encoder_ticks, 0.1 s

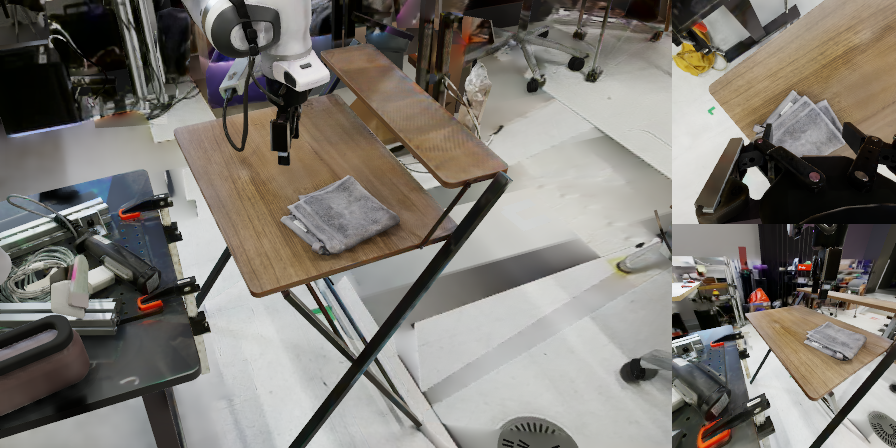R joints -6 20 10 -117 -5 136 34, 591 43 171, -2 1 -100, 45 89 0, 88. Camera 338 -977 863, 25 73 -64, 95 -32 0
1982,2277,2163,717,1989,3600,2434,88

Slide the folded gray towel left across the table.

1987,2368,2144,813,1974,3606,2456,88
